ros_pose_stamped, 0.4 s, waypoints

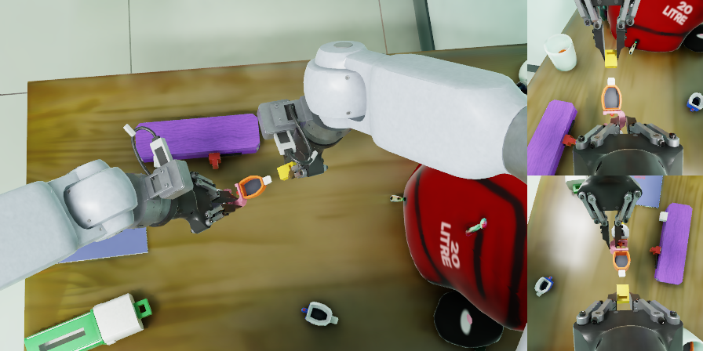R 435 -25 179, -4 20 -98, 98 20 0, 20. L 398 64 133, 12 -59 -80, -98 -22 1, 11. Camera 121 43 1229, 28 -2 -96, -9 -100 0
right_pose: {position: {x: 0.4346, y: -0.0255, z: 0.1794}, orientation: {x: -0.629, y: -0.770, z: -0.065, w: 0.078}}
right_gripper: {position: 0.0197}
left_pose: {position: {x: 0.3981, y: 0.0637, z: 0.1327}, orientation: {x: 0.741, y: -0.590, z: 0.246, w: 0.204}}
left_gripper: {position: 0.0108}

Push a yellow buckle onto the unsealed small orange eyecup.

right_pose: {position: {x: 0.4327, y: -0.0153, z: 0.1743}, orientation: {x: -0.625, y: -0.774, z: -0.067, w: 0.078}}
right_gripper: {position: 0.0000}
left_pose: {position: {x: 0.3984, y: 0.0636, z: 0.1330}, orientation: {x: 0.741, y: -0.590, z: 0.247, w: 0.204}}
left_gripper: {position: 0.0000}
